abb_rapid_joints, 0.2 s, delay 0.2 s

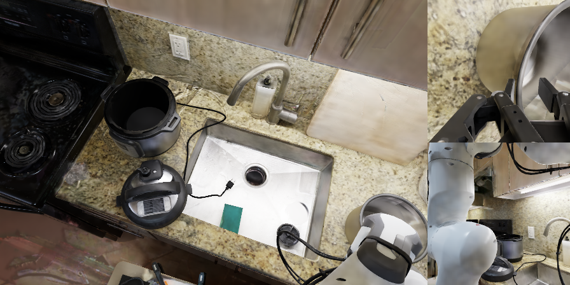R joints 8 -2 -60 -144 58 165 10, 339 -440 292, 50 -23 -84, 76 -35 55, 29. Camera 142 -7 1114, 44 11 -89, 26 -97 0
MoveAbsJ [8.0,-1.8,-59.8,-143.5,57.9,164.5,10.0], vmax, fine, tool0;
g_MoveTo 28.9;

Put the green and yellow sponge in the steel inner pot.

MoveAbsJ [-9.0,-14.6,-43.8,-147.7,20.7,158.9,32.7], vmax, fine, tool0;
g_MoveTo 84.5;
